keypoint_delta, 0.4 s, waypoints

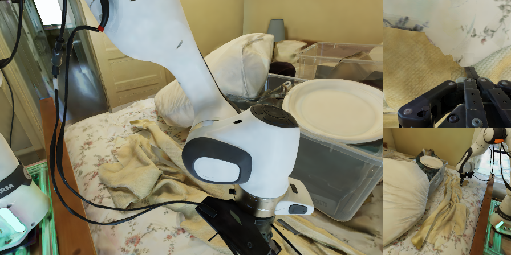R 103 495 285, -3 100 -1, -64 -1 77, 0. Camera 543, -2 51 86, 100 4 0

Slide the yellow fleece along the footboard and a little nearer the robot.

R487440529503500506509500498
